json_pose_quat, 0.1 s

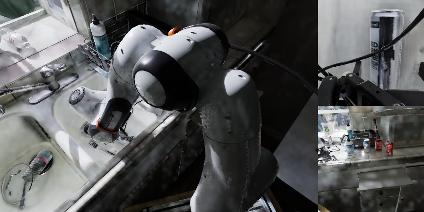R 418 295 -121, 12 -24 -96, -68 68 -26, 87. Camera -131 215 709, 62 -13 -77, -22 -98 -1
{"arm": {"position": [0.418, 0.295, -0.121], "rotation": [0.009, -0.374, 0.917, -0.137], "gripper": 0.087}}

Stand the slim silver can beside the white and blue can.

{"arm": {"position": [0.425, 0.289, -0.155], "rotation": [0.012, -0.375, 0.917, -0.135]}}
